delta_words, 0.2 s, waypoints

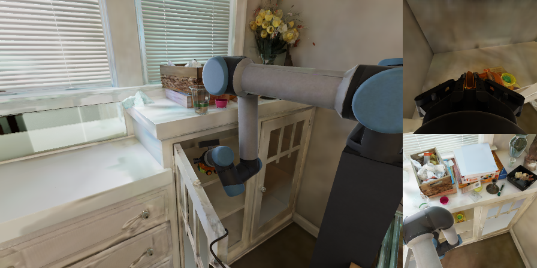R 5 511 908, -27 52 81, 95 0 32, 17. Camera 637, 0 38 93, 100 0 0

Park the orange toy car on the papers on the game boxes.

R right 9 up 8 near 14 ccw 2 close 17
